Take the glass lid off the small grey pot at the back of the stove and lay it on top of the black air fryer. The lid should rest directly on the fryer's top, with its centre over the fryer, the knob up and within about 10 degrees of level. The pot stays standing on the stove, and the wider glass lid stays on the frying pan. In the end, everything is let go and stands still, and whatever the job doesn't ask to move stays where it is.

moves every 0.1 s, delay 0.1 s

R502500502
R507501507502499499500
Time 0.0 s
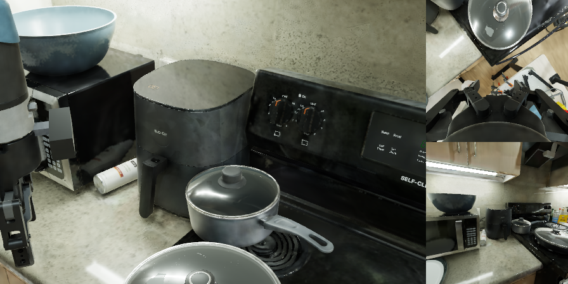C529 R440605368500600499529499404085

R515503515503497497500
R524505523505495496500
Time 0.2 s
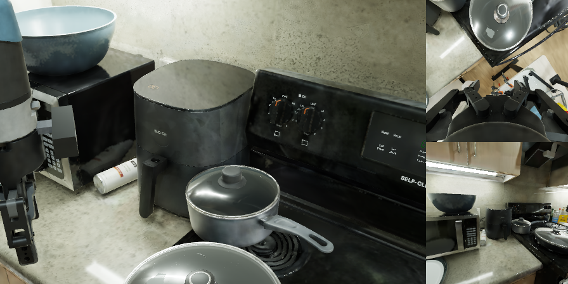C529 R442605370501600500530500405085

R531507530506494495500
R537507536508493494500
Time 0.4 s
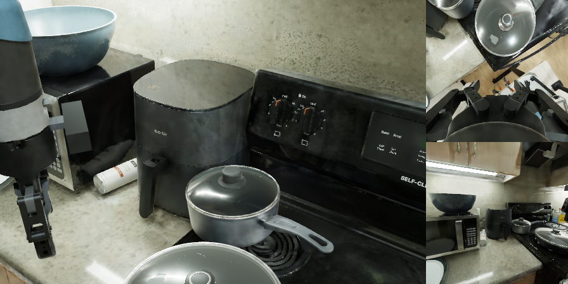C529 R447606374504600504533502406085

R542508541510492493500
R545509545510490491500
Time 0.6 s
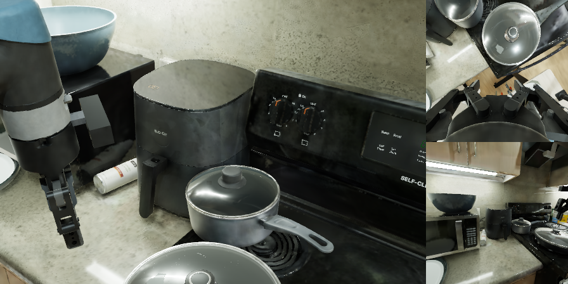C529 R454607381508599510537506407085

R548510548511489490500
R548511549511489489500
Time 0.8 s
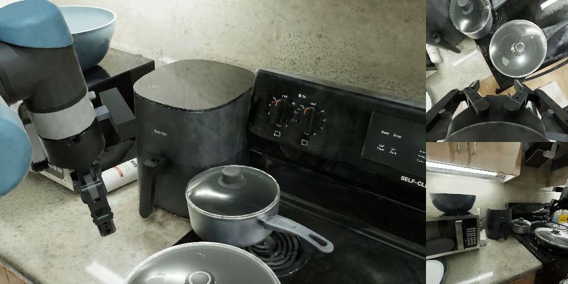C529 R462608390513598517544510411085

R548512550511488489500
R547513550511488488500
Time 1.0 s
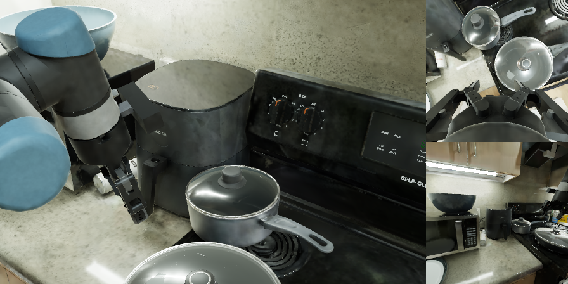C529 R471609399519595526551513415085

R545513549510487487500
R542513547510488486500
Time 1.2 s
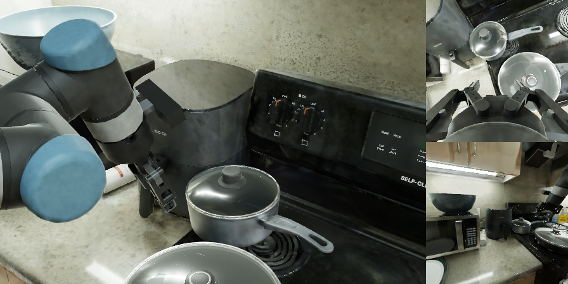C529 R480611408524591534558514420085

R539513544510488486500
R535513542509488486500
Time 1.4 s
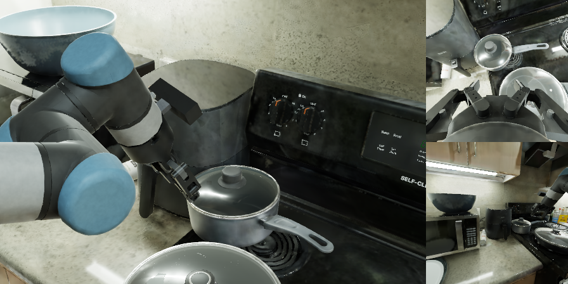C529 R488613416530586542566513426085

R530513538508488486500
R525514534507489487500
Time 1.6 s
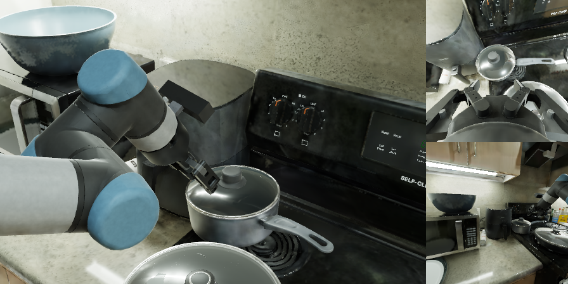C529 R495615424534580549572511432085

R521512529507491488500
R516512525506492489500
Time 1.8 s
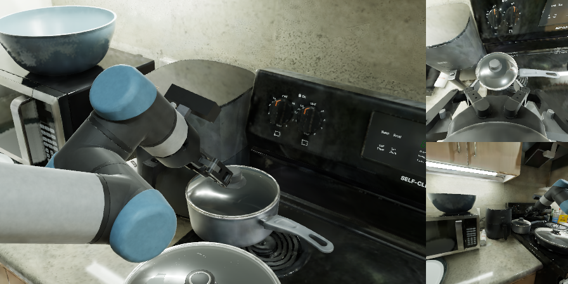C529 R500616430538574555577508437085

R513510520505493490500
R509510516503494492500
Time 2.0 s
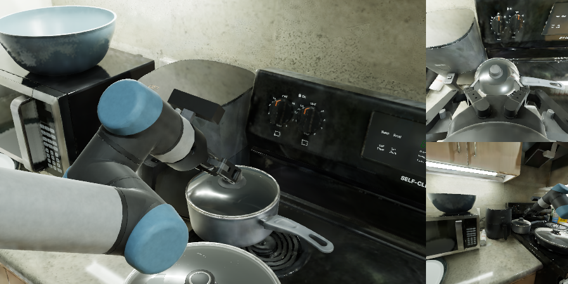C529 R503618435540569560581504441085

R506509511502495495500
R503507506501497497500
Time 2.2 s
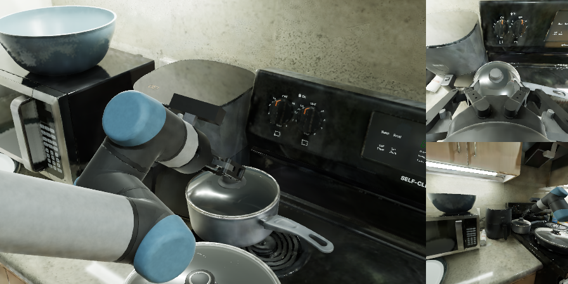C529 R505619438542565563583501445085

R501504503
R500504500
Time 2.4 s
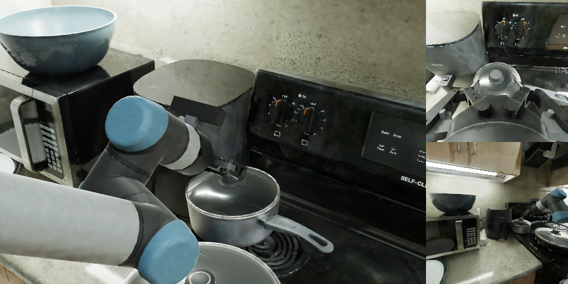C529 R505619438542564564584500446085

R499504500
R499504500
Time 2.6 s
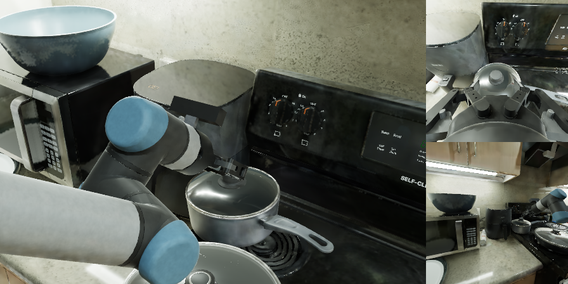C529 R505619439542564565584500446085

R500504500
R500503500
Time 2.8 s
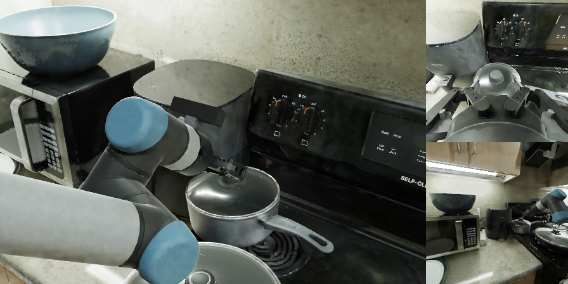C529 R505620439542564564584500446085

hold
hold
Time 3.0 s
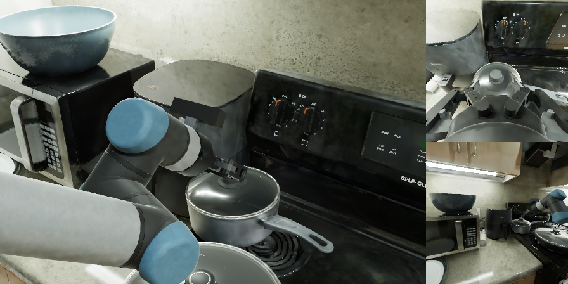C529 R505620439541564564584500446085

hold
R507508512
R520522535500500498500
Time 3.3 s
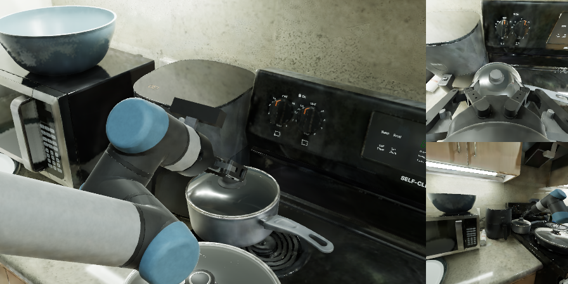C529 R505620439541564564584500446085

R524528544500500497500
R515519529
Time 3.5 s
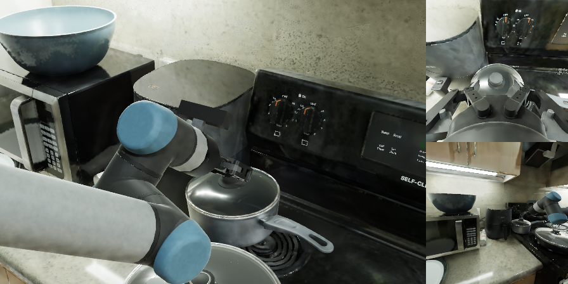C529 R509625446542564564584499446085

R504505509
hold
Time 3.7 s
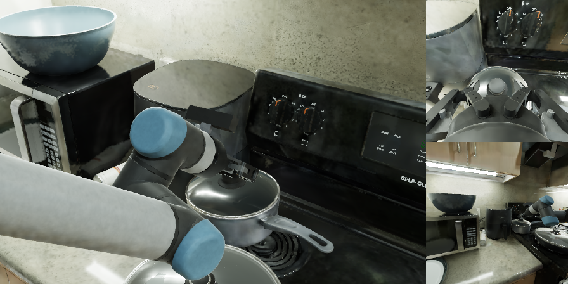C529 R512628450543564564584498446085

R500498501
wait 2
R500498500500500500460
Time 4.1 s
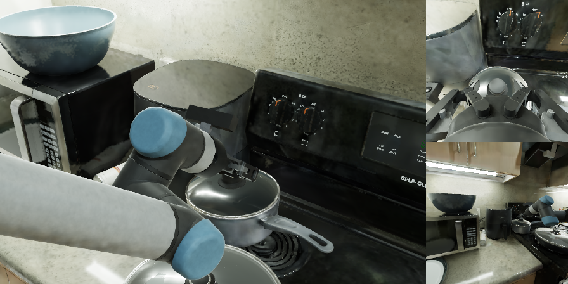C529 R512628450543563564584498446085

R500498500500500500460
R500498500500500500460
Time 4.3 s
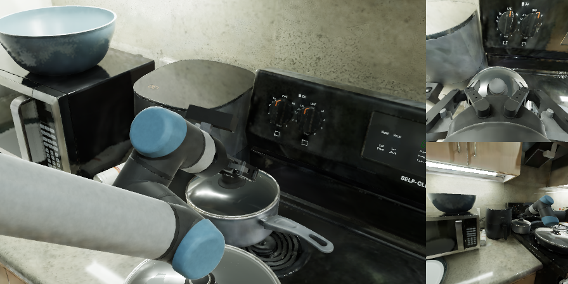C529 R512628450543564564584498446068

R500498500500500499460
R500498500500500499460
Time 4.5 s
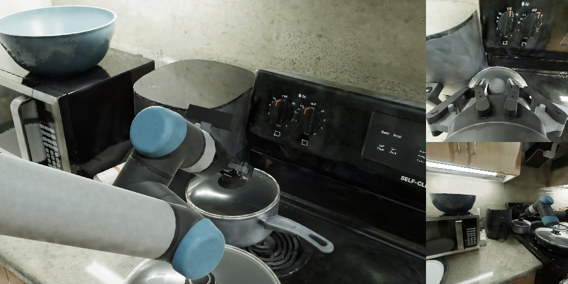C529 R512628450543564564584498446041

R500499500500500500460
R500500500500500500462
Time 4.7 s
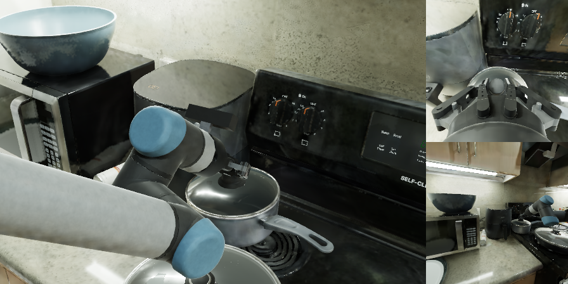C529 R512628450543563564584497446038

R500499500500500500462
R501499499500500500462
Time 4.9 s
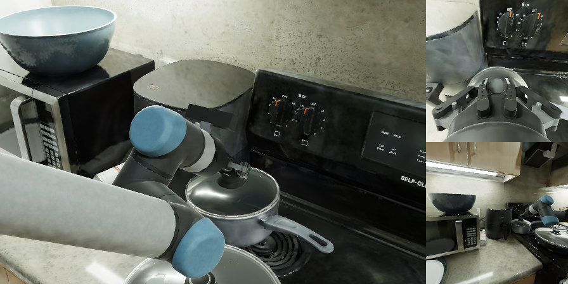C529 R512628450543563564584498446038

R500497500
R500493500
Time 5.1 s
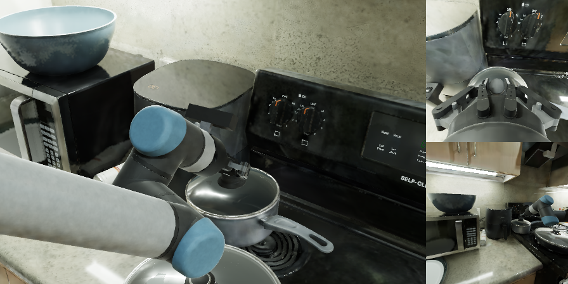C529 R512628450543564564584498446038

R499485499
R499479497
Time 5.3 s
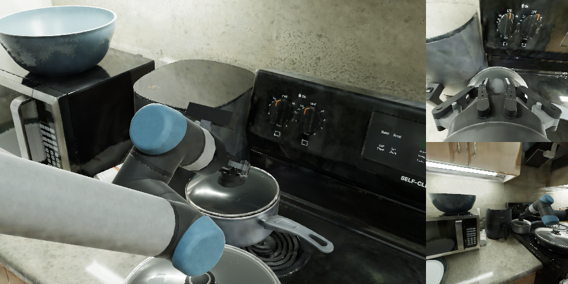C529 R512627450543564564584498446038

R496469494
R493464490
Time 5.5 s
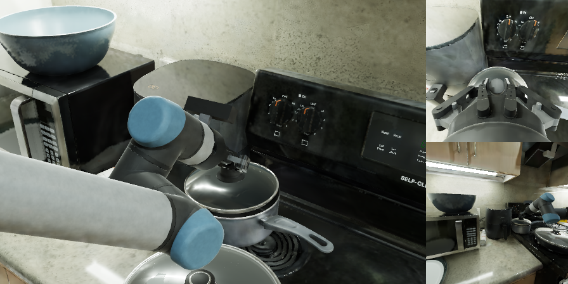C529 R511623450543564564584498446038

R488454486501500501490
R485449484
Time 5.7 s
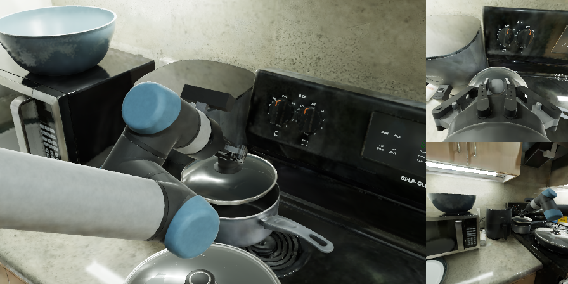C529 R509614447543564564584498446038

R482444488500500502490
R482443492
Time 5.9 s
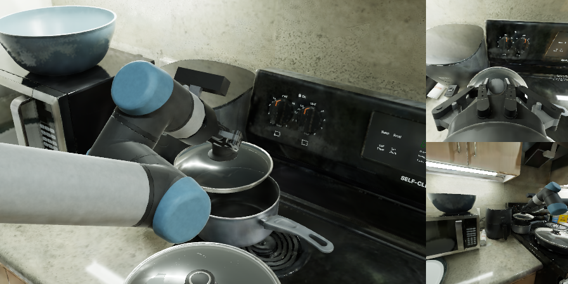C529 R506607445542564564584499446038

R480445503
R477448510
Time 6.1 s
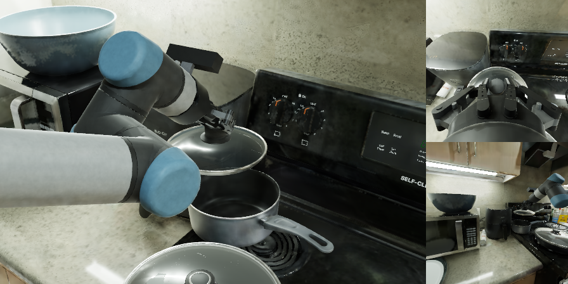C529 R502594444541565564584500446038

R474455519
R474459520
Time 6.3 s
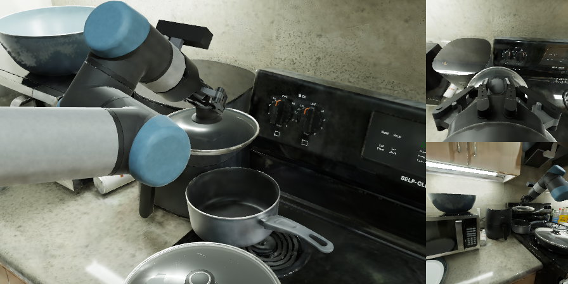C529 R497586447541565564584500446038

R483476514
R493488506
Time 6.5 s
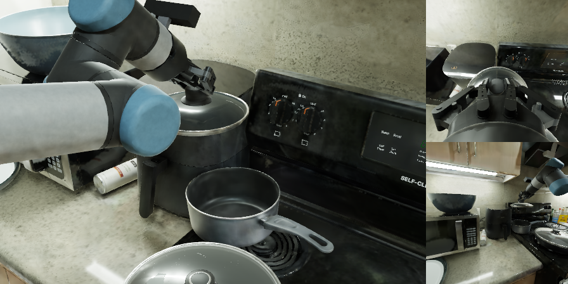C529 R494582450541565564584500446038

hold
hold
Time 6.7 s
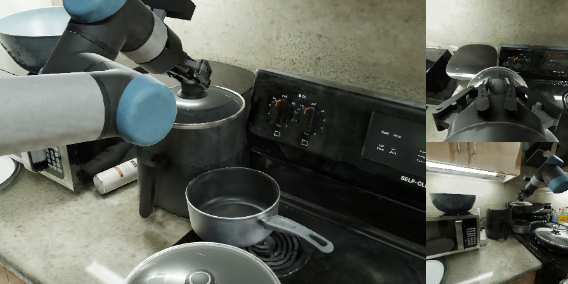C529 R493580451541565564584500446038

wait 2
R501499507
R504498527
R505500555501500499490
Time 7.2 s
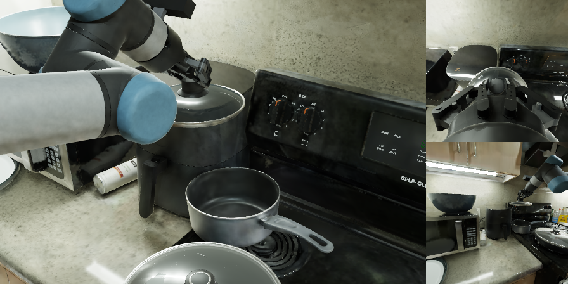C529 R493580452542564564584500446038

R504504580
R498511595502500499490
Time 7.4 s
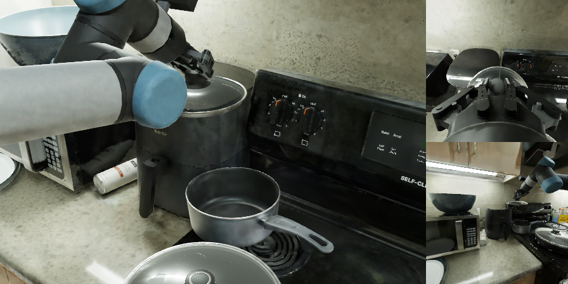C529 R495579467542563565584499446038

R491517599502500499490
R484522593502500499490
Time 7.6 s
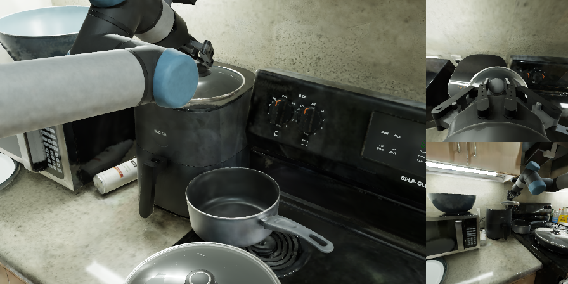C529 R494580481543562566584499446038

R482522576502500499490
R486518549
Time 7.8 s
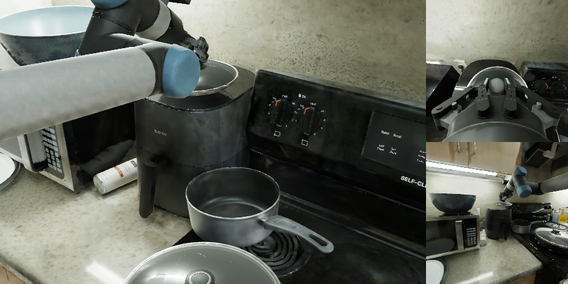C529 R490584501543561567584500446038

R493512522
R498506506
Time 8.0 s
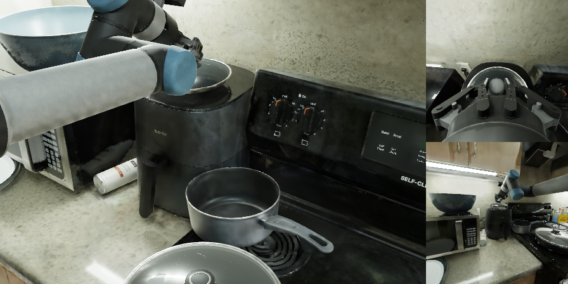C529 R488586506543560567584500446038

R500505501
R501504501
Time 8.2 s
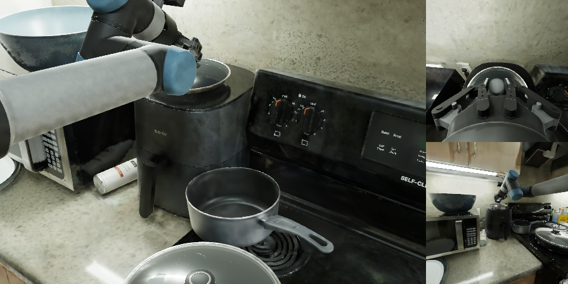C529 R488586506543560567584500446038

R501503501
R500502501
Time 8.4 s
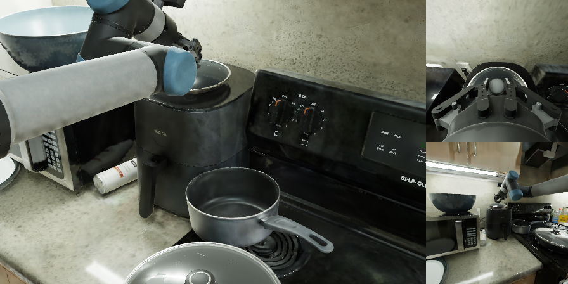C529 R488586506543560567584500446038

hold
hold
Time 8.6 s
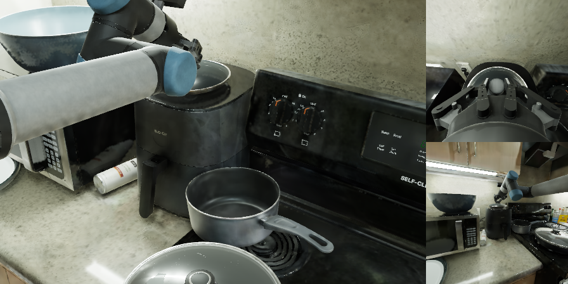C529 R488587506543560567584500446038

hold
R500502500
R500503500
R500503500
R500503500
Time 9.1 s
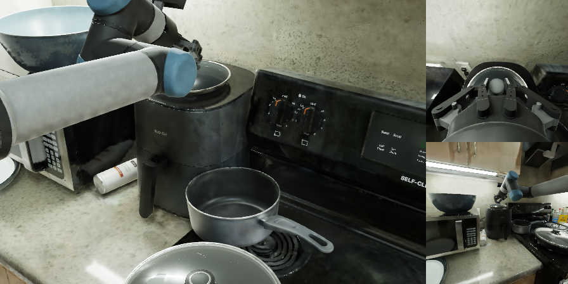C529 R488587506543560567584500446038

R500504500
R500504500
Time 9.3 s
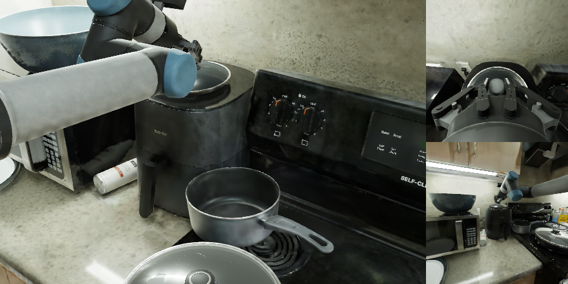C529 R488588506543560567584500446038

R500504500
R500503500
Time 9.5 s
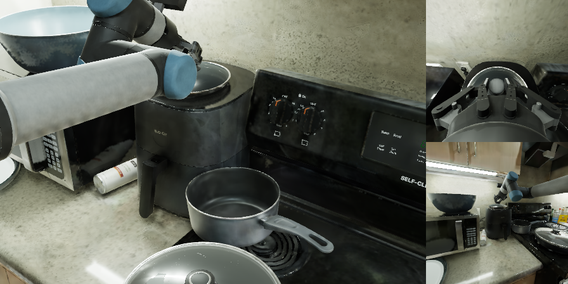C529 R488588506543560567584500446038

R500504500
R500504500
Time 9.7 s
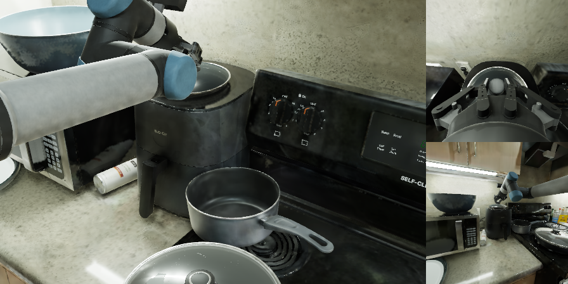C529 R488588506543560567584500446038

R500505500
R500504500
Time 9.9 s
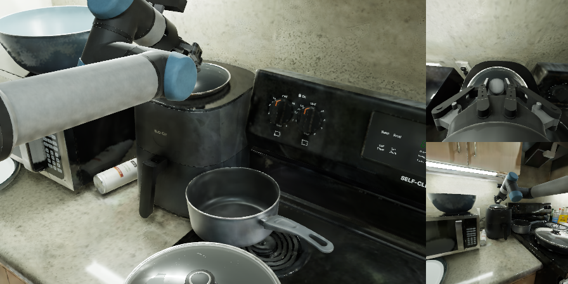C529 R488589506543560567584500446038

R500504499500500500520
R500505499499500500520
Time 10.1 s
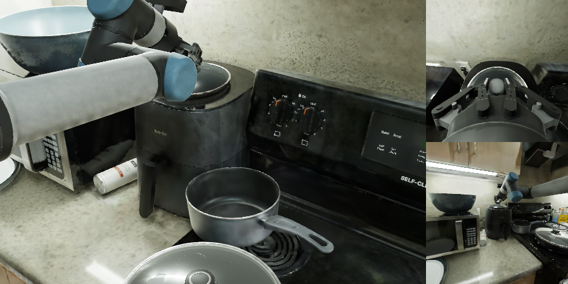C529 R488589506543560567584500446038

R500504499499500500520
R500503500499500500513
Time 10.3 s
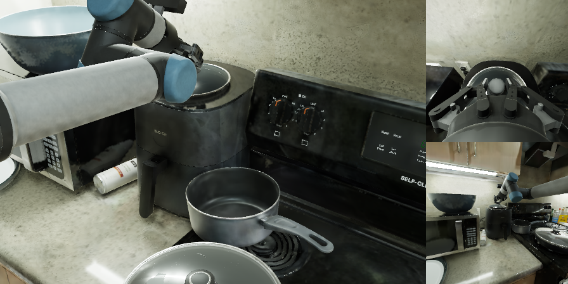C529 R488589506544560567584499446051

R500502500
R500502500
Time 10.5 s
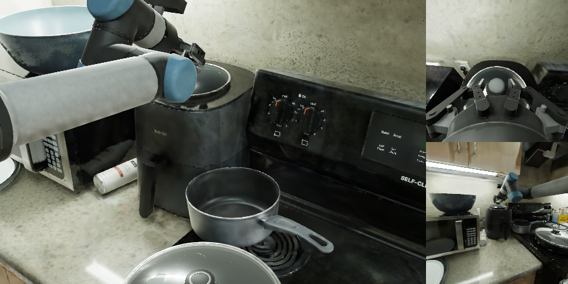C529 R489590506544560567584499446058

hold
hold
R495495493501500500527
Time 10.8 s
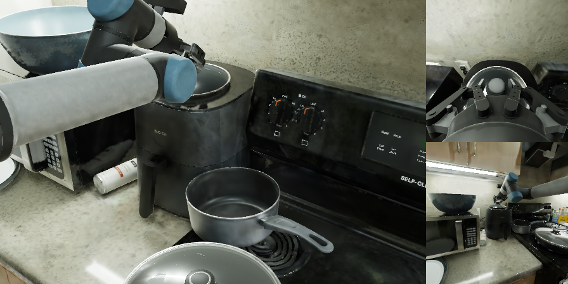C529 R488590506544560567584499446058

R491490486501500500527
R484479475503500499525
